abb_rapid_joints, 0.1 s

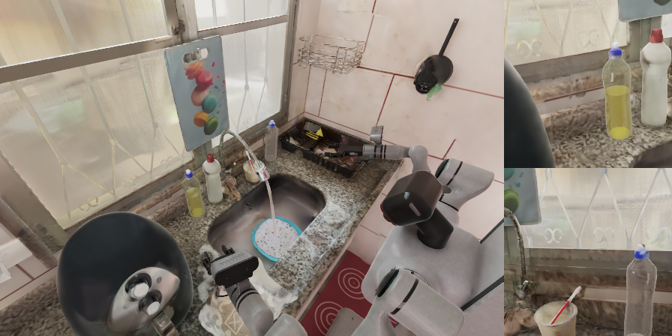R joints 2 111 -42 -122 -110 -77 150, 421 -327 195, 93 25 -27, 26 -97 -1, 64. L joints -6 -101 39 116 108 86 -148, 418 342 188, 88 -28 -39, -34 -93 -9, 49. Camera 84 559 819, 52 -57 -63, -74 -67 0
T_ROB_R: MoveAbsJ [1.8,110.6,-42.1,-121.8,-110.4,-77.0,150.2], vmax, fine, tool0;
T_ROB_R: g_MoveTo 64.2;
T_ROB_L: MoveAbsJ [-5.6,-101.1,39.0,115.8,108.4,85.6,-148.5], vmax, fine, tool0;
T_ROB_L: g_MoveTo 49.0;

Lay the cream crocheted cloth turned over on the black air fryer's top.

T_ROB_L: MoveAbsJ [-8.9,-91.9,41.3,110.3,106.0,90.7,-145.7], vmax, fine, tool0;
T_ROB_L: g_MoveTo 47.7;
